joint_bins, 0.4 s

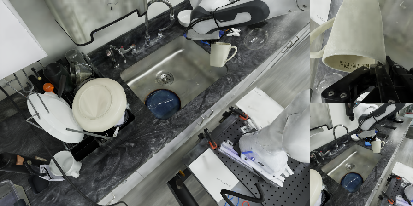R joints 20 5 -26 -121 -22 111 67, 485 -133 156, -25 -36 -90, 84 38 -39, 9. Camera 156 494 774, 36 -28 -89, -62 -79 0

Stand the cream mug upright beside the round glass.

99 95 107 74 1 205 191 0
